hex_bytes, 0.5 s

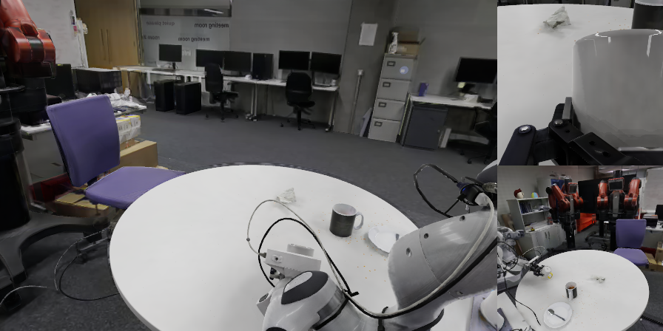R 180 608 731, 26 21 94, 96 0 -27, 82. Camera 676, 2 38 92, 100 -5 0

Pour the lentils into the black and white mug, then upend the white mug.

6858017EC7F26607F585A
